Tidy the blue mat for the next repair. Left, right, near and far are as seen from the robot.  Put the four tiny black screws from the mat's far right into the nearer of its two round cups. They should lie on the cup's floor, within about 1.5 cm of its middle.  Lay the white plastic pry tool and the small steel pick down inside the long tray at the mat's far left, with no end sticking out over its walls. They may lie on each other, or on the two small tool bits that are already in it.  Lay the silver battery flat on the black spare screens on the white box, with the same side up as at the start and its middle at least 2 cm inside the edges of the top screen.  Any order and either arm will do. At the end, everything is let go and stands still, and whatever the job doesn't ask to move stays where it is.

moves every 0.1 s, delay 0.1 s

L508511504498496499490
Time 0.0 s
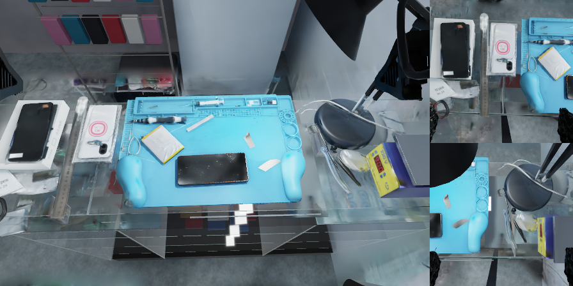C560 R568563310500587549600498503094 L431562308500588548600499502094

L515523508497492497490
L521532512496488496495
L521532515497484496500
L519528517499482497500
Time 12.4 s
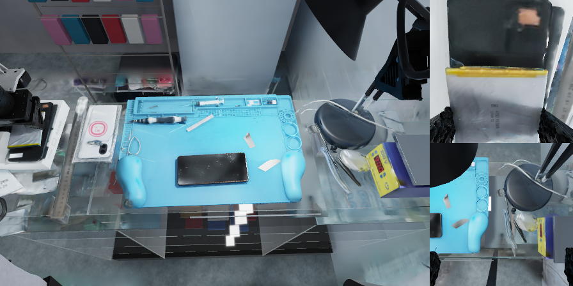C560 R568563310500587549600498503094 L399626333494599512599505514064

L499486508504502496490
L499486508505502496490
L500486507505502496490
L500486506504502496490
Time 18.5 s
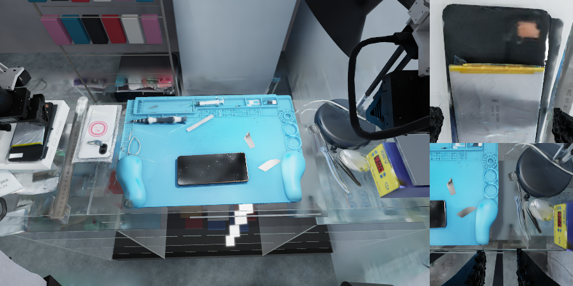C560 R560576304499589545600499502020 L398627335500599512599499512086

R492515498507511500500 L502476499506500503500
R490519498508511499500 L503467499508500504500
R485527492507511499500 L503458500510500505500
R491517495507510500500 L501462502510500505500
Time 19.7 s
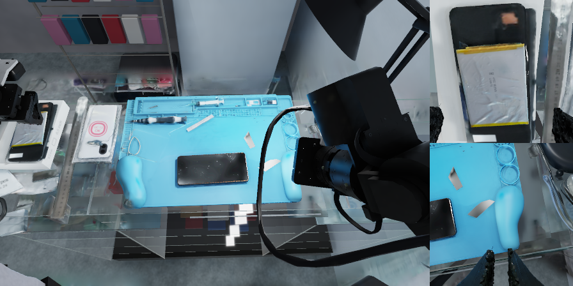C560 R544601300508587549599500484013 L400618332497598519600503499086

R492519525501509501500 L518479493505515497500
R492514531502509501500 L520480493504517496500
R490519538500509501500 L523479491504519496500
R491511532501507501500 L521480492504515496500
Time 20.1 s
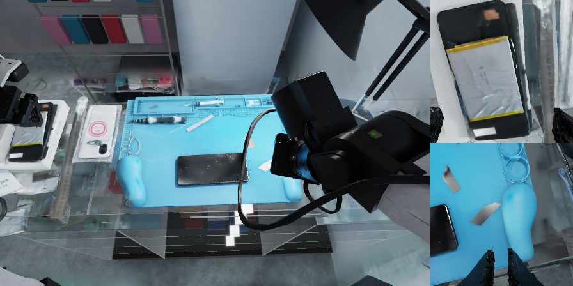C560 R541610305511589544598498479013 L402616331499598520599503488086

R491504538503507503500 L522480491504515496500
R491501542503507504500 L523480491504517496500
R490508548501507504500 L525480490504519496500
R491507536501505503500 L523481492504516496500
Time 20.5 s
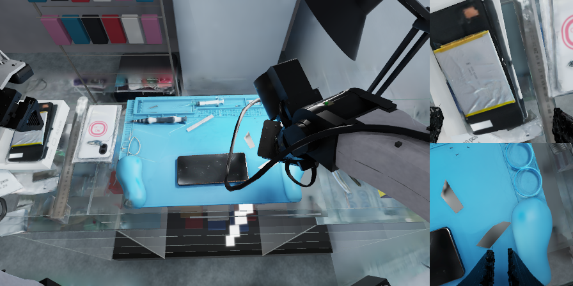C560 R539617316515591539596497472013 L405614328503598520597502474086

R490508534500504504500 L523481492504516496500
R489508536499505504500 L524480491504517495500
R488512544498506504500 L526480489503518495500
R490510533498505504500 L524481490503515495500
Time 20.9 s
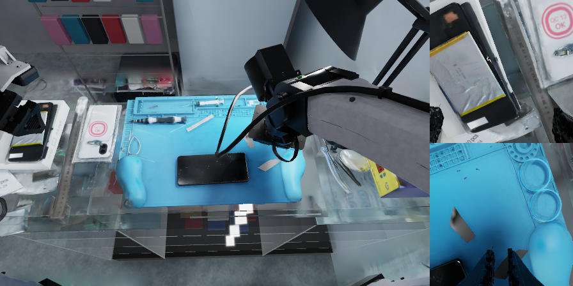C560 R536622326515592536595497469013 L408612327507598520592501462086

R492511528498505504500 L525481489503516495500
R493510525497505504500 L525482489504516495500
R493512527497505503500 L525482489504517495500
R494512521496504503500 L524481490504515495500
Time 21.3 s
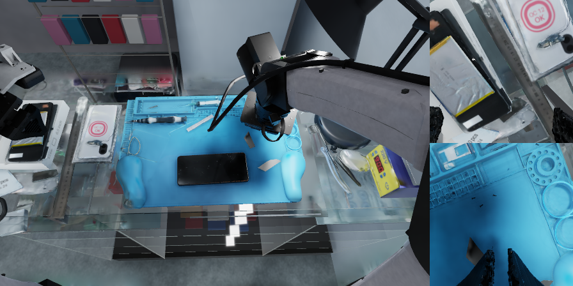C560 R534626334515593534594498465013 L411610325510598519588501452086

R496512514496503502500 L523482491503515495500
R498510510496502502500 L522482491503513495500
R499510507496502502500 L521483491503512495500
R500510505496502502500 L519482492504511496500
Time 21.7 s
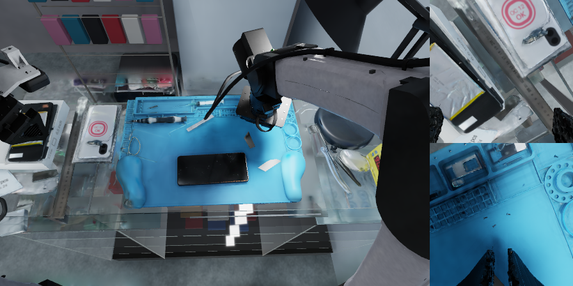C560 R533630341514594532593499463013 L414609323513598517581499441086

R499509505497501502500 L519481492504510496500
R499509506497501502500 L519482492504510495500
R499508507498501502500 L520483492503510495500
R499507508 L518484493503508495500
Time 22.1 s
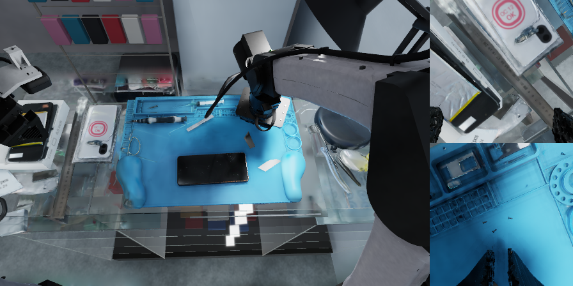C560 R533632342513595529593498463013 L415608322515597517576500435086

R499504506 L517485494503507495500
R498502506 L515485495504505496500
R498501506 L514484495504504496500
R498501506 L514485496504503496500
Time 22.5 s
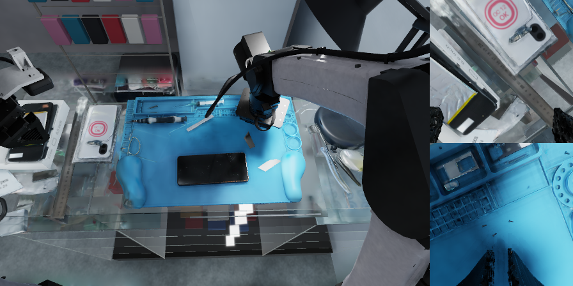C560 R533634342513595529593498463013 L416608321516597516574499433086

R498501505 L514485496503503496500
R498501505 L512489496502503496500
R499501503 L508494497501502497500
L504498498
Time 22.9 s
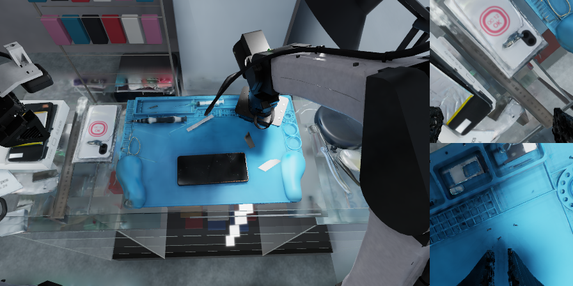C560 R532634343512595529593499463013 L419604320519597518572499431086

hold
hold
hold
hold
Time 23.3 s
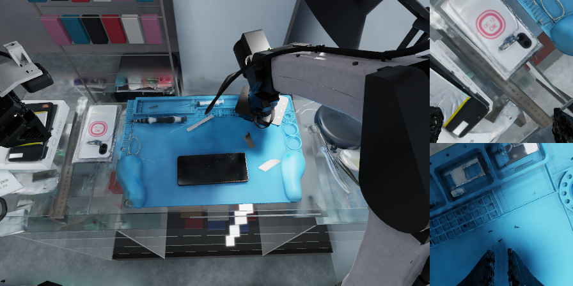C560 R532634344512595529593500462013 L420604320520596519572498430086

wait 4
R501504502
R502507504
R502507504
R501507504
R500506505
R499504505
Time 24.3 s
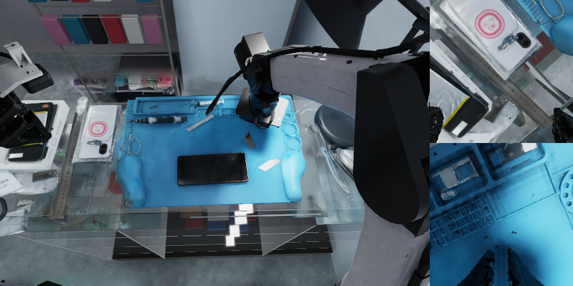C560 R533636344513595527592498461013 L420604320520596518572498430086

R498504505
R498504505
R498506504
R499507504
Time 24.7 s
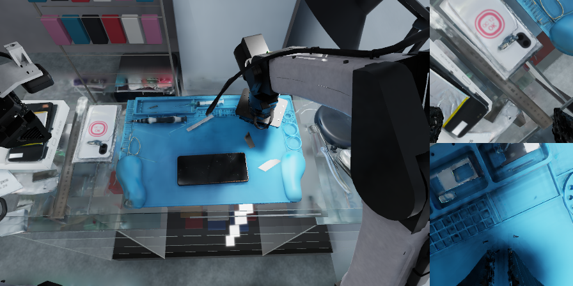C560 R533638344513595527592499461013 L420604320520596518572498430086

R499506503
R499505501
R499504501
R500503500
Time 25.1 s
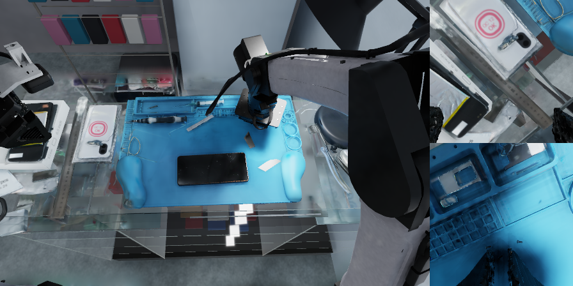C560 R533638345513595528592499461013 L420604320520596518572498430086

R500503500
R500503500
R500504499
R500504498
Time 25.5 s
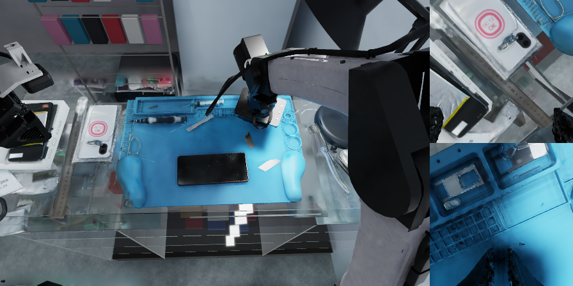C560 R532638346512595529592500461013 L420604320520596518572498430086

R501504496
R501503496
R501502497
R501502497
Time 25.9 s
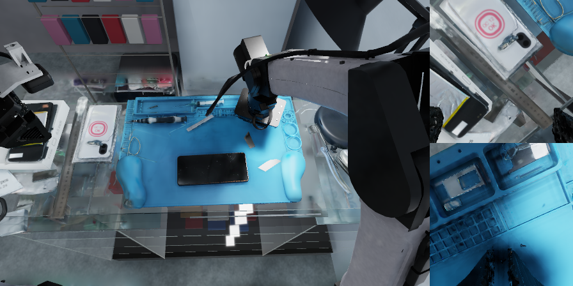C560 R532639346512595529592500461013 L420604320520596518572498430086

R501502497498499499493
R501502497498499499493
R501502497
R501502497
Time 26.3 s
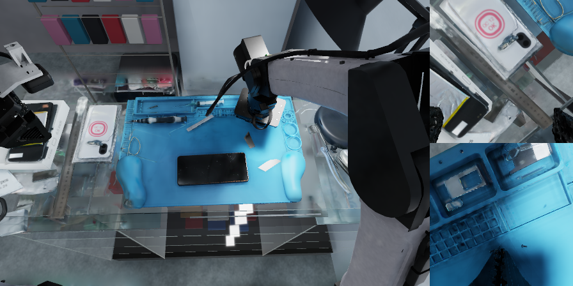C560 R532639346512595529592500462004 L420604320520596518572498430086

R501502496
R501502497
R501502498
R501502498
R501502498
R501502498
R501502498
R501502498
R501502498
R501502498
R501491498502501498500
R501481499506501497500
R505467496511502495500
R511452495516504493500
R521453489517505494500
R527455490518505496500
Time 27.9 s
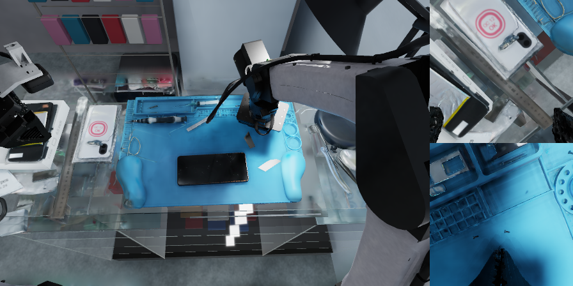C560 R535637342516594530592496462004 L420604320520596519572499430086

R528464492517505498500
R530471495516505499500
R533473497517505499500
R530473499516504500500
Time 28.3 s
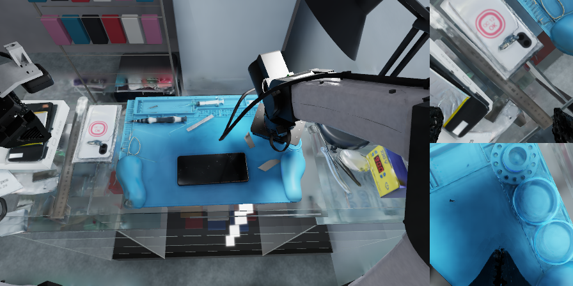C560 R543634332521593531591493459004 L420604320520596519572499430086

R525474502515503501500
R520476507514502501500
R516480506512501502500
R511481508511501502500
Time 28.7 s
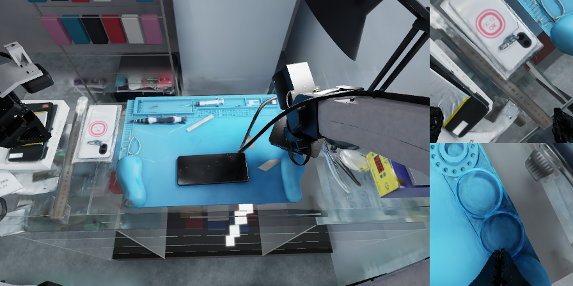C560 R552634326523592531589493456004 L420604320520596519572499430086

R504483512509500504500
R498485516508499506500
R496487516506499506500
R495487516507500505500
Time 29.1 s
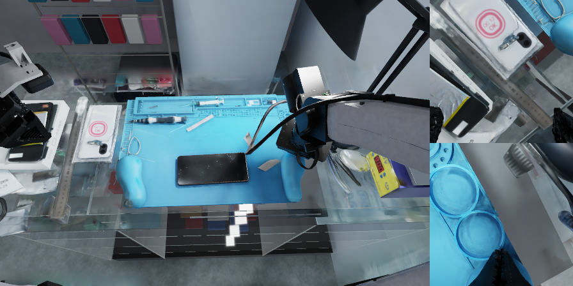C560 R556635324522593529589493455004 L420604320520596519572499430086

R494489516506500505500
R495490517505500505500
R495490517505500505500
R496490517504500505500
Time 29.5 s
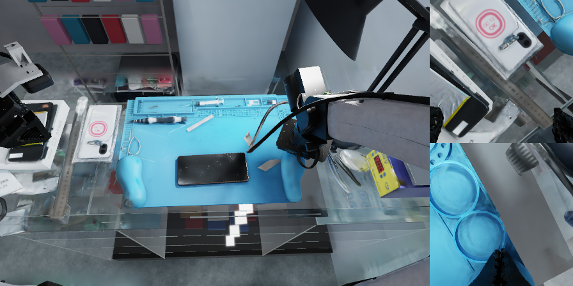C560 R555637324520594527589494455004 L420604320520596519572499430086

R496491515504500505500
R496491515504500504500
R496491515506500504500
R496491515506500503500
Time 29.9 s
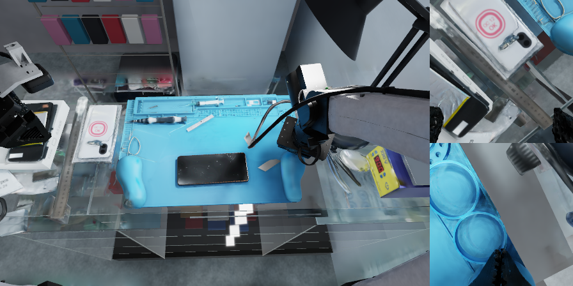C560 R555637324519595525589494455004 L420604320520596519572499430086

R496491515507500503500
R496491515507500503500
R496491515507500503500
R496491515507500503500
R496491515507500503500
R496488515507500503500
R496486515507500503500
R496483515507500503500
R496480515507500503500
R496478516508500503500
R496478516508501503500
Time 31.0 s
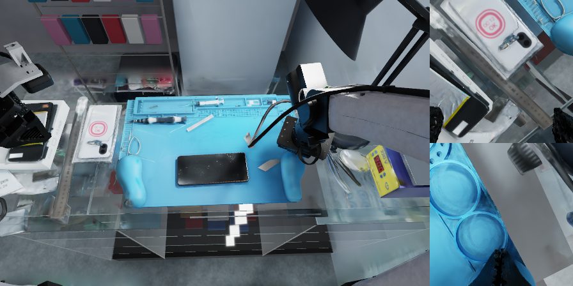C560 R555637325518595524590494456004 L420604320520596519572499430086

R496479516508501503500
R496479516508501503500
R496480516508501503500
R497480516508501503500
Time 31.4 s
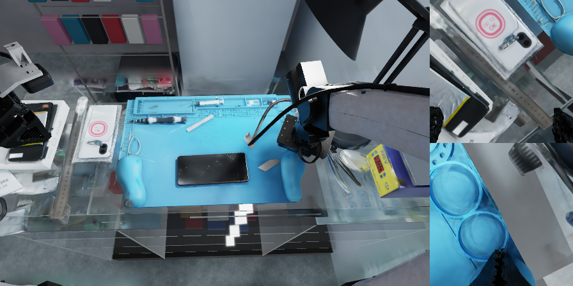C560 R555636325518595524590494456004 L420604320520596519572499430086

R497481515508501503500
R497482514508501502500
R498485510507500502500
R498488508506500502500
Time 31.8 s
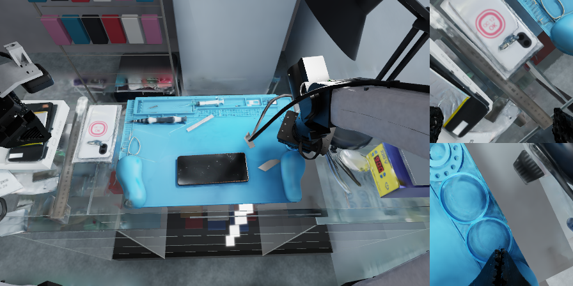C560 R555634326517595526590496456004 L420604320520596519572499430086

R499491506504500501500
R499496504
R500499503
hold
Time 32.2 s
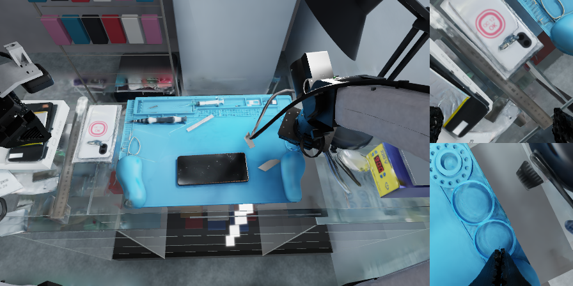C560 R554632328516594529590499456004 L420604320520596519572499430086

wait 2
R500504502
R500507502
R500507501
R500511498
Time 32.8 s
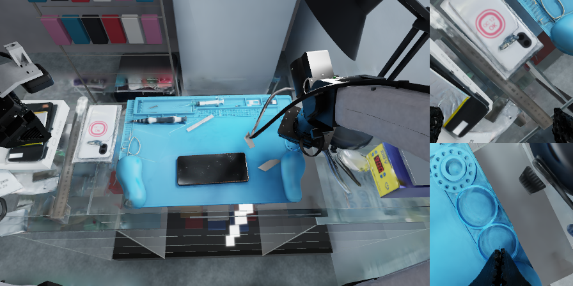C560 R554631329516594531590500456004 L420604320520596519572499430086

R501515496
R501517495
R501520493496500499500
R501522490495500499500
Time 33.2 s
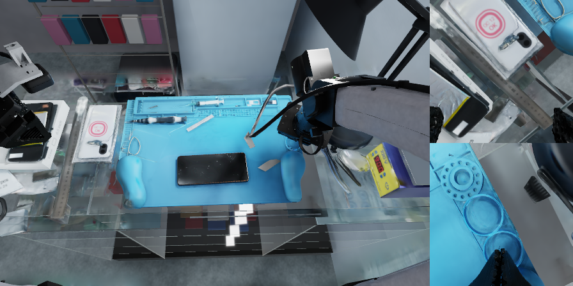C560 R554630331515593534590502456004 L420604320520596519572499430086

R502524488494500499500
R502525487494500499500
R502524487494500499500
R502523488493500499500
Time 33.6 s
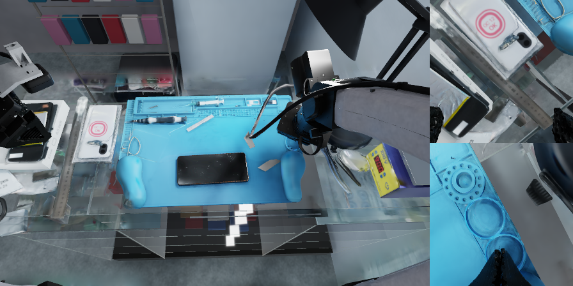C560 R554631331515592535590502456004 L420604320520596519572499430086

R502522488493500499500
R502521488493500499500
R502520488494500499500
R501517489494500499500
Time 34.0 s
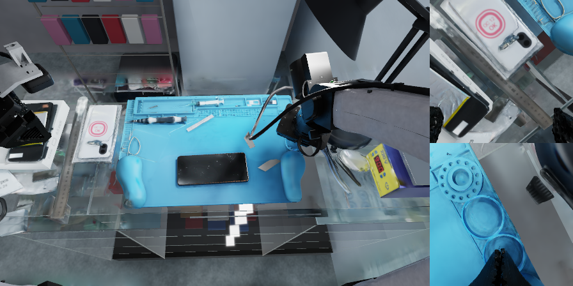C560 R554633331515593534590502456004 L420604320520596519572499430086

R501511492496500499500
R500504497
hold
hold
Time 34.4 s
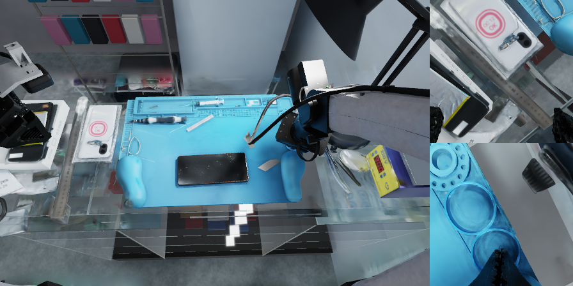C560 R554637328516594530590499456004 L420604320520596519572499430086

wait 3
R500500500500500500510
R500500500500501500510
R500500500500501500506
hold
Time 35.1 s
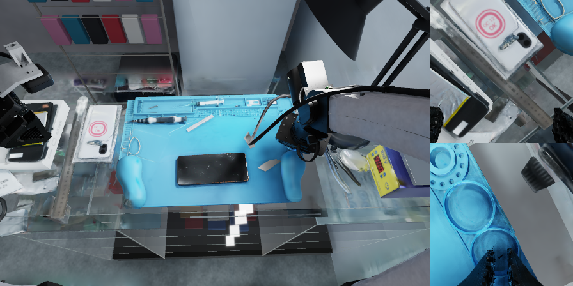C560 R554637328516594530589499455013 L420604320520596519572499430086

hold
hold
R499489502503500498500
R497477504506501497500
R486478513506502497500
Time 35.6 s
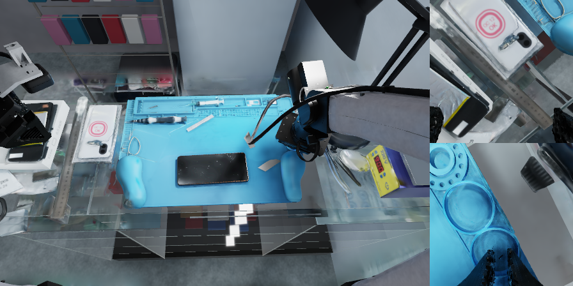C560 R554637328516594530589499455013 L420604320520596519572499430086

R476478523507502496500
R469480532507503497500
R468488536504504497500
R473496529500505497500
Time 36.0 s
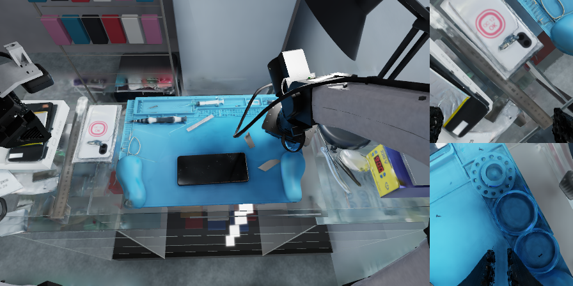C560 R545632335516592536589502455013 L420604320520596519572499430086

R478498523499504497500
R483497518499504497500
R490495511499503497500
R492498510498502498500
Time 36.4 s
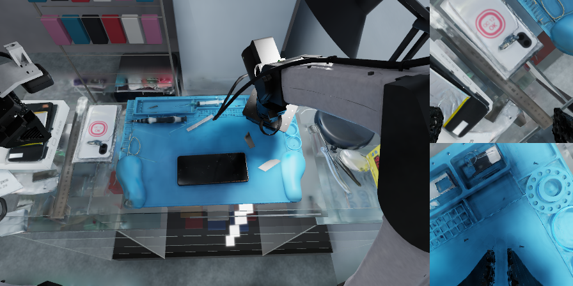C560 R537633343517592535588502453013 L420604320520596519572499430086

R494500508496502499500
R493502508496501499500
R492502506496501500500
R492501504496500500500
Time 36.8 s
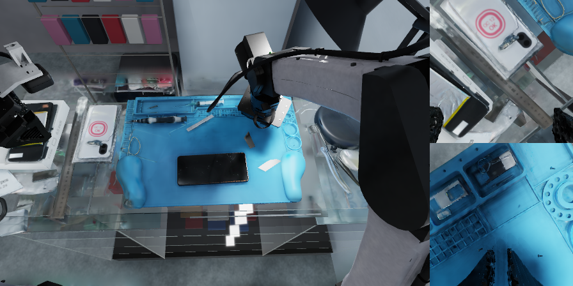C560 R535635346517593532587501451013 L420604320520596519572499430086

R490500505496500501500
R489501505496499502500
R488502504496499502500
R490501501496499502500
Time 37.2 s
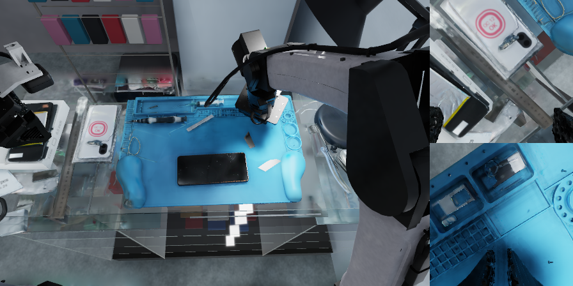C560 R534636348518594529586500450013 L420604320520596519572499430086

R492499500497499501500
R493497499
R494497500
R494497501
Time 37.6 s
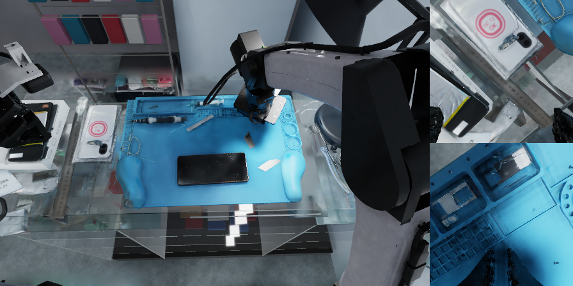C560 R533637348517595528586499450013 L420604320520596519572499430086

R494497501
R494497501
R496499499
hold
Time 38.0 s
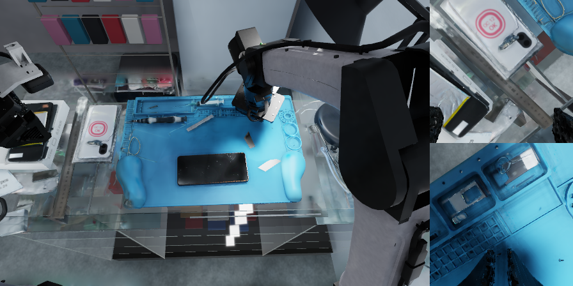C560 R532636348516595528587499450013 L420604320520596519572499430086

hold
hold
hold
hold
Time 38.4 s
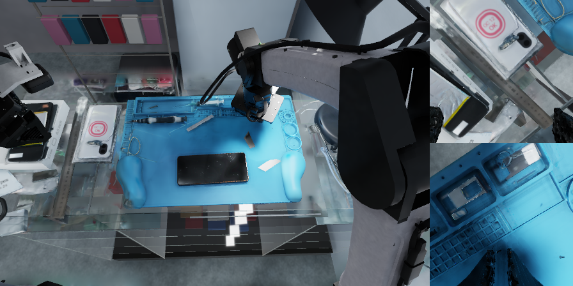C560 R532636348516595526587499451013 L420604320520596519572499430086

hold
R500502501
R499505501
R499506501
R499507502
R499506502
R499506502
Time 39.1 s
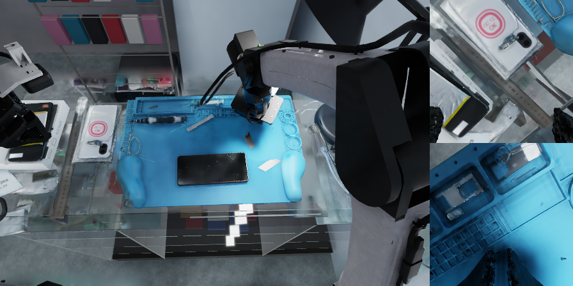C560 R532638347517595525587498451013 L420604320520596519572499430086

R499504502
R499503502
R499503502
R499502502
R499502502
